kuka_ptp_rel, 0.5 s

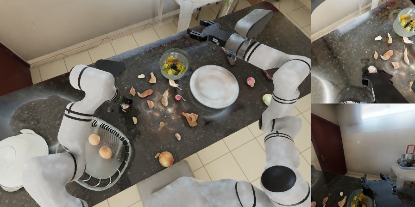R joints 26 82 -51 -104 -118 -73 176, 528 -320 233, 93 26 -26, 27 -96 -1, 62. L joints -94 -93 106 43 114 98 -189, 455 31 22, 17 -12 -98, -57 -82 0, 38. Camera 180 11 645, 32 -15 -93, -43 -90 0

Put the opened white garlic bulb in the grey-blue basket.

L: PTP_REL {A1 2.11, A2 12.17, A3 -5.81, A4 13.25, A5 -6.52, A6 15.22, A7 -3.96}
L: GRIP(31.9)
